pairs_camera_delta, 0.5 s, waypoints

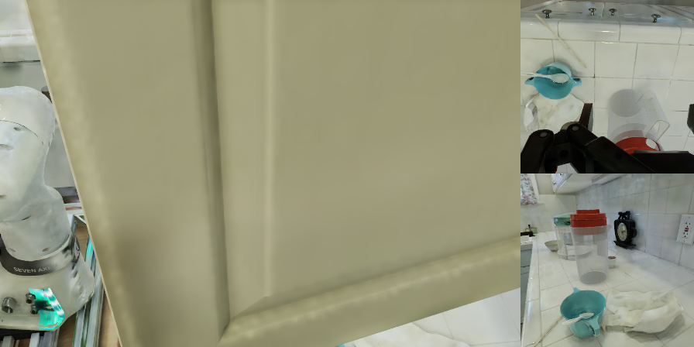R -57 -61 830, 18 73 66, -14 -65 75, 88. Camera 829, 0 -76 -65

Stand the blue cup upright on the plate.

position x=+31 y=+63 z=+20 rotation rx=-3.1 ry=-3.7 rz=-2.3 grip=-54
